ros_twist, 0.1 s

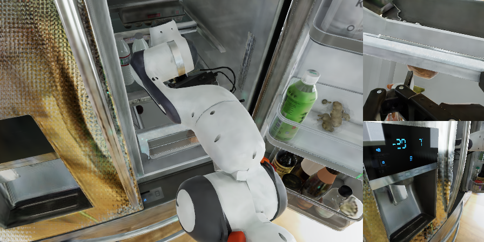R 697 -90 183, -21 -21 -96, -27 95 -15, 88. Camera 132 108 817, 64 -20 -74, -28 -96 1

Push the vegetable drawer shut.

twist: {linear: {x: 0.021, y: -0.004, z: 0.030}, angular: {x: 0.12, y: -0.23, z: -0.16}}
gripper: {position: 0.087}
